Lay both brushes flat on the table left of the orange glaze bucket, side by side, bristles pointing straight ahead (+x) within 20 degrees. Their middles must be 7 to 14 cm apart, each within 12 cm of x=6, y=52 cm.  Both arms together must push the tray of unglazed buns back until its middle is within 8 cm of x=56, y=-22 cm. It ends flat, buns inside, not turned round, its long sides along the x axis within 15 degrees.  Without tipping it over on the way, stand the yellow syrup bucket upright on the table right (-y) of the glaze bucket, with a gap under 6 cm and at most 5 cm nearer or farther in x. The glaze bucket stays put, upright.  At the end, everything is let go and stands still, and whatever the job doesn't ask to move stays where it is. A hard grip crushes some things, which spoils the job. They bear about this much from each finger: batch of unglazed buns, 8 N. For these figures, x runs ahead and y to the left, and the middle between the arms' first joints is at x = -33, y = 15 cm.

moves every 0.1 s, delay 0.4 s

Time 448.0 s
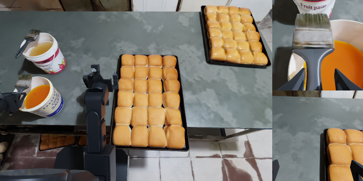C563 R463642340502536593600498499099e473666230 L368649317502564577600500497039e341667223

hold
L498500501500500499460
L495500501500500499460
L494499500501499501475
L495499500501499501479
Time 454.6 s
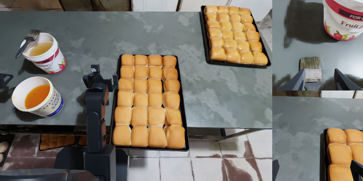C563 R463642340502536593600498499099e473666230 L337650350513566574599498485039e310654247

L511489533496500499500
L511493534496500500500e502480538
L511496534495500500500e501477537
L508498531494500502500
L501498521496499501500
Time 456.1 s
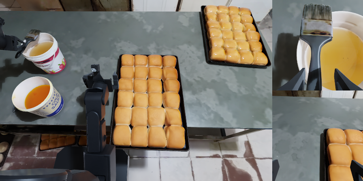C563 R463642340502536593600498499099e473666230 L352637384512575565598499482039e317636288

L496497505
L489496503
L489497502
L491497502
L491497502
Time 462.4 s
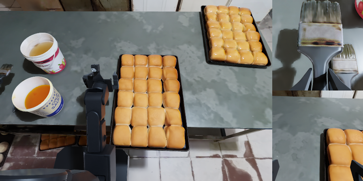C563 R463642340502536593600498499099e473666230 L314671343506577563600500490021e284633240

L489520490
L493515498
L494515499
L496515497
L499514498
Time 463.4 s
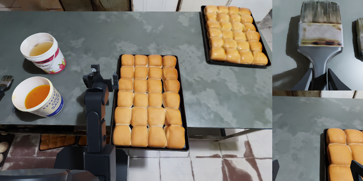C563 R463642340502536593600498499099e473666230 L305685337503576565600501494021e283634233

L502510497
L503506497
L503504498
L504503498
L503503498
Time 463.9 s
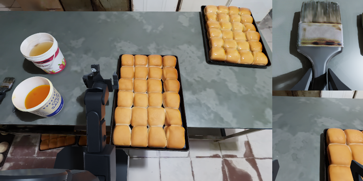C563 R463642340502536593600498499099e473666230 L305689337503576565600501494021e284635232

L503503498
L503502498
hold
hold
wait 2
R508500493498499500481 L500499500500500500525
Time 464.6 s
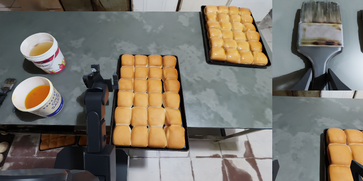C563 R463642340502536593600498499099e474666230 L305690336504577564600500494021e284635232

R516500486497498499481 L500499500500500500525
R526499480497498497490 L500498500500500500522
R531499477496499497500 L500496500500500500505
R531497476496499497500 L502483500497504501500
R530496476496498497500 L504470501495507502500
R531497475496498497500 L507458506496510502500
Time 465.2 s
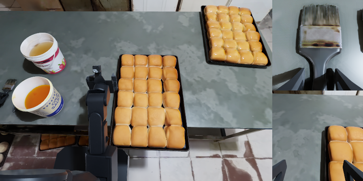C563 R466643336498540592600499503078e478665227 L306690336504577564600500494044e284635232

R531497476496498497500 L511454510498511502500
R521498483497499497500 L510463511501508502500
R520497486498499497500 L515468506500508501500
R518497484497497499500 L519470502497509501500
R523499482496499497500 L519466506500509501500
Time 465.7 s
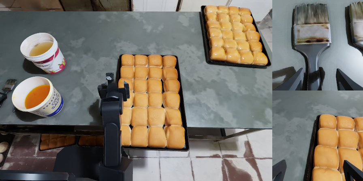C563 R479643325494548588600499507079e491659216 L309681335509583556599500484044e281631234

R522498483497499496500 L521463508502509501500
R518498484497498498500 L523467503500509501500
R521498483497498497500 L526467503501510501500
R521498483497498498500 L526465504502510501500
R522500483496498498500 L528467501502511500500e500497514
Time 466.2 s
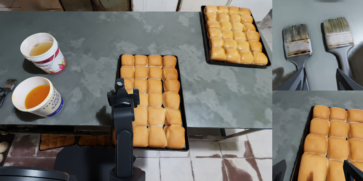C563 R488643318492552585599498510079e500653207 L317669336515585551596500472044e279627239

R523501484496499497500 L529467501502511500500e500497515
R523502484496499497500 L531470500502510499500
R523504484496499499500 L534471500503511499500
R524505484495499498500 L537473498503512499500
R518503490496500498500 L526481499502508499500e498490516
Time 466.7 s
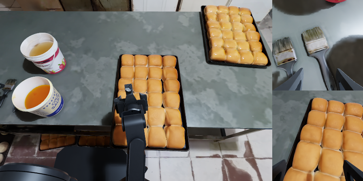C563 R496642309490557582599496515079e507645198 L330656335522585547590500457044e279626246

R517503491497500499500 L526481498503508499500e496487516
R518503488497499499500 L527482495502510501500
R524506484495500498500 L532477495503511500500
R518504490496500499500 L523482498503507500500
R517504491497499499500 L529486495503509499500e500490517
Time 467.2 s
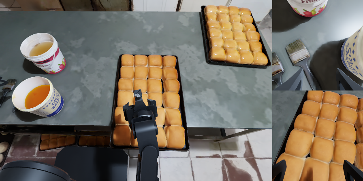C563 R503642303487560579598496519079e511638191 L344647334531584545583499444044e280625253

R518504488497498499500 L532486492503511499500e499487520
R524506484495500498500 L535482491504513500500
R518504489497501499500 L520486494503507500500
R516504490497500499500 L525490493502508500500
R517505488497498499500 L533490490502511500500e506492523
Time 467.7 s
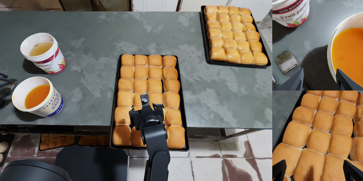C563 R510644297486565575598496522079e513632185 L358641331539583541573500432044e282623261

R523506485496499499500 L541485490504513499500e508489529
R519504490496501499500 L525488492503509500500
R517505490497500499500 L526492491503508500500
R517505488497498499500 L531493488503510500500
R523508484495500499500 L541491485503513499500e515495528
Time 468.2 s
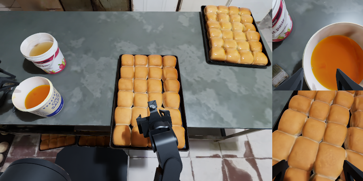C563 R517646290485568572597496524079e515627180 L371636327544581538562503422044e285622269

R518505490496500499500 L527491491503509500500e506486522
R516504491 L523493490503509502500
R518505489497499499500 L528495487503510501500
R522509485495500499500 L539494483504513500500
R517506490497500499500 L527493488503510500500e512490522
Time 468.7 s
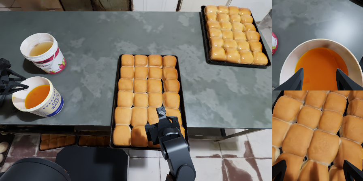C563 R524649284484572568596496527079e516621177 L385634322550580534549506413044e292621280

R516505491498500500500 L524495488503509501500e511486522
R518506488497499499500 L524497486504510504500
R522509485495499499500 L531498482504512503500
R517506490497500499500 L527496485503510500500
R517506491497500499500 L523497487504509501500e516488521
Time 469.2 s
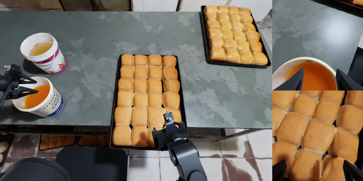C563 R529651279483574565596496529079e517618175 L398633316555579529536509407044e299620288

R517507488497499499500 L525499485505510503500e519484524
R523510485495500499500 L530499481506512504500
R518507490497501499500 L524498484503509501500
R517507491497500499500 L521502483503509502500
R517508488497498499500 L522504483505510503500e523486520
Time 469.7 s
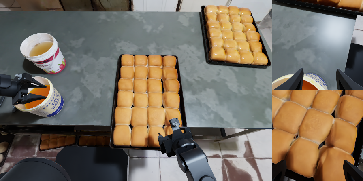C563 R536655272481578560595498533079e518615174 L412633309556579525519517403044e309618297

R523511485495499498500 L532504478505513503500e533483525
R524512484495500498500 L531503479507513504500
R523512485496500499500 L529507479506512503500
R523511486496500499500 L527511480505512504500
R524511486496500499500 L526513482506511504500e533491514
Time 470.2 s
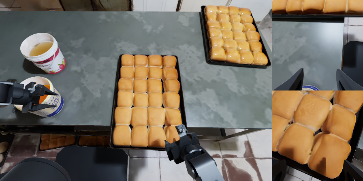C563 R542659267480580556594498535079e520612174 L424635300557580520502523403044e321616305

R522509487497500499500 L525513484507511503500e532488513
R521509488497500499500 L522512486507510503500
R515505493 L513509493504506502500
R514502497499500499500 L510509494503505501500
R512502497 L509510496503504501500
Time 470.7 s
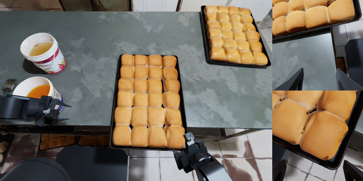C563 R550666259480584550592500538079e521611176 L438639288559579517481533408044e337614311

R513502497499500499500e507491505 L510510493502505502500e515492506
R511502498e508488504 L509508495503504501500e514489506
R509502497 L505507499503503502500
R507504494497500500500 L505505501503502501500
R506504495 L505504500502502501500
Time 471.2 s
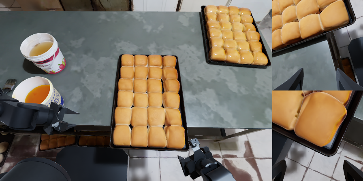C563 R555668256480585549592499539079e523610177 L445643282561578514471538412044e346613313

R506503496 L505505499502502501500
R506503497498499499500e507488503 L505505499502502501500
R506501499e508485502 L503505500502502501500
R504501497497499499500 L501503501
R502501499 L500502503
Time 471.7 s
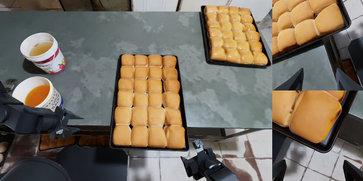C563 R557670254480586547592500539079e524608178 L447644280561578513467540414044e350612314

R501502498 L500502504
R501501498 L500502504
R501501498 L500501504
R501501498 L500500503
L500500502
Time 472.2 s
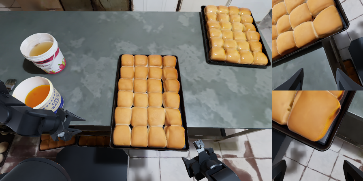C563 R558670254480586547592500540079e526606178 L448645279561578513466541416044e351612314

hold
hold
hold
hold
R501504501500499499500 L507506493502505499460
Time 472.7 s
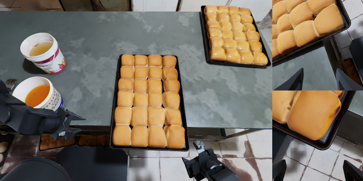C563 R558670253480586547592500539079e526606178 L448646280561578514466541416044e352611314

R501508501 L514513486503511497460
R500511503500499501500 L517519481503513497469
R500512506e505500507 L516521484503512497490
R501513505501499501500e506497507 L515521483503512498500
R501513503 L515522482503512499500
R500513503 L515522480503513498500
R499515505501499500500 L515522481503513498500e515512494
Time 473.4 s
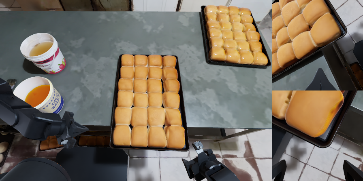C563 R558674253479586546592500540079e526607180 L454650275567573507454550426000e357612314

R498515506e504501507 L513523482502512499500e514513493
R497516505e504499507 L514523482502512499500
R497516502 L512524483503512500500
R499516503 L512524485503512500500
R495512510 L511524487503512500500
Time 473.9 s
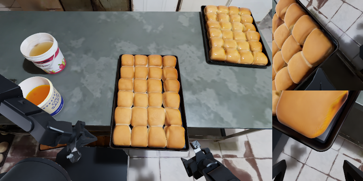C563 R559681255479586546590499543079e528608183 L462659266571570496441557443000e365613313

R493508516 L510526488504511501500e514512491
R491505516 L508527490504511501500e511516490
R491502515 L508527489501510501500
R488500513502501501500 L505527495503509501500
R485499513502502501500 L503528498504508501500e507512492
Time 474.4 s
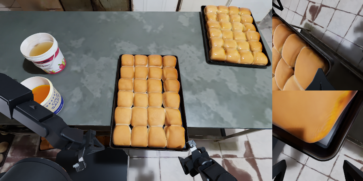C563 R558688256479588543590500544079e529609186 L467670259570570485430562465000e373615311

R475499514503502502500 L498528505504507503500e500513493
R468500514503503502500 L497526508503505503500
R464499516504503502500 L494515523505505502500
R461497518504501502500 L489509532507506504500
R470497514504499502500e492508493 L491503530507504503500e490494506
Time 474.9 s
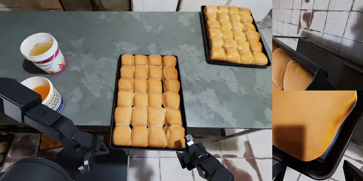C563 R556688261482589542592500540079e528612187 L469683256565573477424563483000e378617308

R470497514504499503500 L488502530507502503500e485498505
R467498515502500502500 L486501529504501503500
R464498518503501502500 L477503531506503505500
R461499518504500503500 L475502535508503505500
R463499520504500504500 L476503534508502504500e480490508
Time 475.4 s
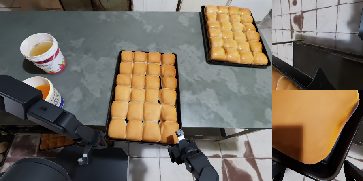C563 R547688266486588545594499533080e524617184 L466686265559577477420560499000e377614310

R465499520504500504500 L476503530507501505500e480494506
R467499520503500503500 L478503528504499504500
R468498521503500503500 L480502527505500504500
R469497523504499503500 L480502530506499504500
R470497523504499503500 L481503529506498503500e483495504
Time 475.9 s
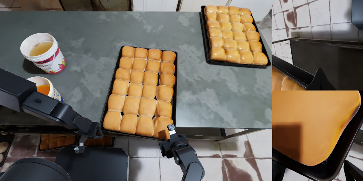C563 R538688272488589545596498528080e521621183 L458686277552583481417554511000e373609314

R473496523504500502500 L482503527506498503500e482499503
R475496523504500502500 L483503526505496503500
R476496524504500503500 L485502525504496502500
R478495524504500502500 L487500526504497501500
R479495526504500502500 L487500529505496501500
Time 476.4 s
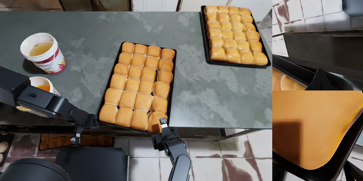C563 R531689279489589544597499526080e519627186 L451687288547588489414548518000e368605316

R480494529505500502500 L486501531505495501500
R481493533505500502500 L487502533505494501500
R482493535504500502500 L487502535504494502500
R484494538504499502500 L488501536504493501500
R487494539505499502500 L489501539505492500500e488501500
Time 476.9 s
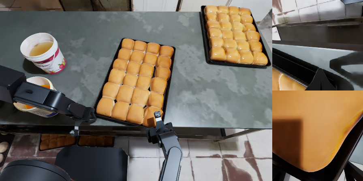C563 R525689287489589544597499524081e518632192 L447687299545589498413545518000e364602317

R492494540504500501500 L491501537504492500500e489503500
R495495539503500501500 L495501535502491499500
R498495539503500501500 L497501535502492499500
R499496538 L498502533502492499500
R502496538502499501500 L501501532502492498500
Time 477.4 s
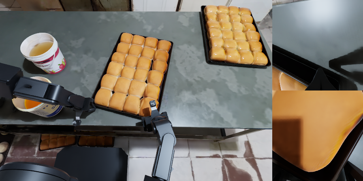C563 R521688303488588546597500525081e518638205 L445687316544589510411543513000e362600318

R504496539 L502500532501491497500
R508495539502499500500 L505499532502492496500
R509495538 L507500530502492496500
R510496537501499500500 L508501529501492496500
R509496537 L508502527500492496500
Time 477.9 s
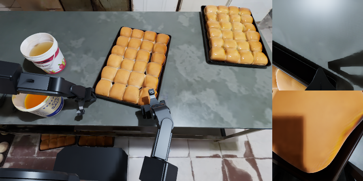C563 R521689317486587547596501527081e519640218 L444687330544588518410543505000e362600318

R509495538501499500500 L507503528501491496500
R508495538 L506503528501491496500e506513496
R508495538 L506503527501492495500
R507496537502500501500 L506503527500491494500
R505496538 L504504529501491495500
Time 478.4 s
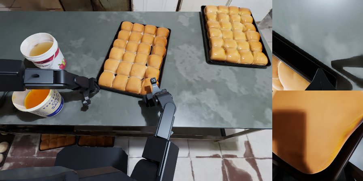C563 R525689334485588546595501530081e521638237 L448686346546584527413549496000e365602317

R503496538501500502500 L503503530501491495500
R500496525 L500504518500493497500
R497496523 L498504518501494497500
R494499524 L500504517501494496500
R492498527501499502500 L499504519501493496500
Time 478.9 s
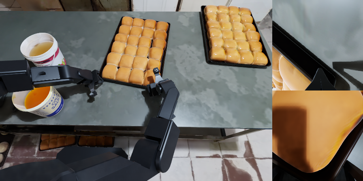C563 R530688348485588546595499532081e521634251 L452686358550580534418556488000e369605316

R489497521502499502500 L498503513501495498500
R488498518 L497503510500496498500
R489499517 L499504508500496497500
R488498518 L499503509501496497500
R487498517502499502500 L498503508501496498500
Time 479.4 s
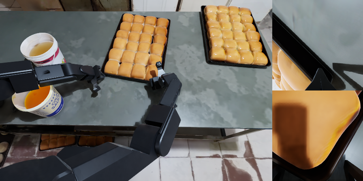C563 R533688355486588546595499531081e521629261 L452686366551577539422560483000e373606314

R487498517502499502500 L498504508500497498500
R487498517 L499504508500497498500
R487497517 L498504508500496498500
R486498514 L498504504500497498500e499508497
R486498511 L498504501
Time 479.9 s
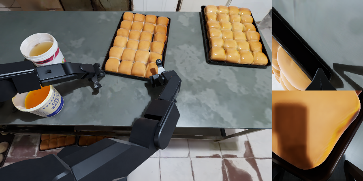C563 R533688359486588546595499531081e520626266 L453686370552574543425563481000e374607314

R487498510 L498504499
R487498509 L498503499
R487498509 L497504499
R487497509 L498503499
R487498509 L498503498
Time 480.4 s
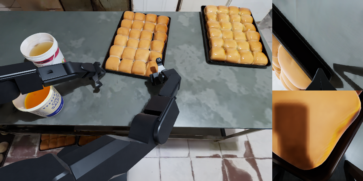C563 R533688361486587546595499530081e520625269 L453686372552573545426564480000e376608313

R487497509 L499502499
R490497508
R494496506
R497497503
R499498502
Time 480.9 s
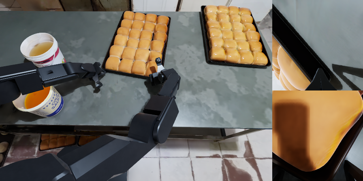C563 R532689362485588546595500531081e519625269 L453686372552573545427565479000e376609313

R499498501
R499498501
R500498501
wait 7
R508493490 L498494491495496496540
R517487479 L497487482491493492540
R519490481 L499488485494497493540
R523481485500502497500 L500486485494497493521
R518474486498502498500 L499483482492493491508
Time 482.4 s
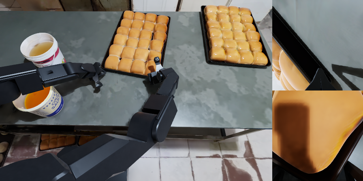C563 R530688362484587546595501532081e519626269 L453686371551573544429565474008e373609313

R512467488 L497476481491493489500
R512471485498503499500 L488477487491491490500
R507472485498503499500 L486476492493490490500
R503471488499503499500 L487475492493491490500
R492476491500503500500 L486476493493491491500
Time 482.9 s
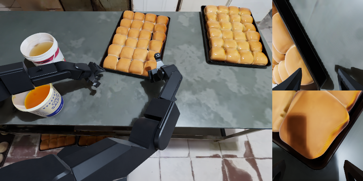C563 R529674360481586548594501534081e521628264 L449679364556572541443569455049e360612314

R482482493500503501500 L484475497493490491500
R473488493499503502500 L483475500494489491500
R466492496499502503500e496509494 L481477501494489492500
R478497496e504500493 L489485499496494495500
R484499493498501499500 L489485501497494496500
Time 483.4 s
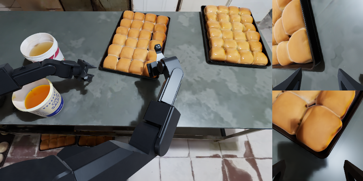C563 R524657358483585550596502529081e520631260 L439668363558570542468567433049e344616312

R484497492497504501500 L487483502496492495500
R482497494498502501500 L486483502497493495500
R475496497499501503500e503498498 L482485504497492495500
R474496496498503503500e505495498 L483483504495491494500
R482498494 L487485503496493495500
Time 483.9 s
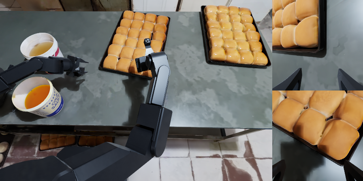C563 R510651360481583552596506526081e517634260 L431660365557569545486562423049e335619309

R485495495498502499500 L484484506497492496500
R480495497498503502500e502496503 L482483506496490495500
R477498498e505493502 L484485505497492495500e491507492
R476496498498500500500 L483486506496492495500e491507492
R479494499498504501500 L483485505494490494500
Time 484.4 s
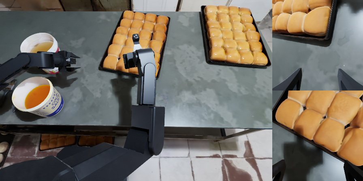C563 R498646360479582553597510523081e516635262 L423655367556569547501556417049e330621306

R480494501499503501500e502493507 L485486505497492496500
R471497501498501502500e502490510 L482485507497492496500
R475499499497502500500 L481485506495491496500
R485497500498503500500 L483486506497492496500
R477498502498502502500e497493513 L482486507496492496500
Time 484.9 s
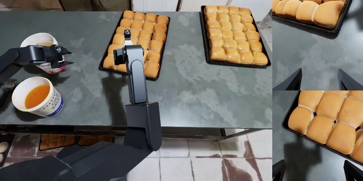C563 R481640362474580554596517520081e514634266 L413648371553569550522546414049e325623303

R470501504497502502500e495490517 L480487506494490495500
R477501502497501500500 L482488507496491496500
R477502503497502501500 L481488506496492496500
R473505504496503502500e490493517 L481489505494491496500
R473505504496501502500e494489517 L482489506496491497500
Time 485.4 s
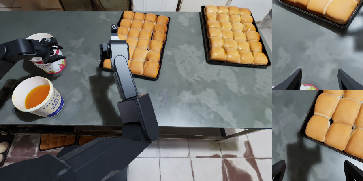C563 R469636364474580555596520517081e511631273 L405643375550570551538535414049e322623302

R476504505496501500500 L480488507496491496500
R475505507496504502500 L479488506493490495500
R475509506496502501500 L481490507495491496500
R476512507495502501500e490489517 L480490508495491496500
R481513510494505501500e491485518 L477490507493489495500
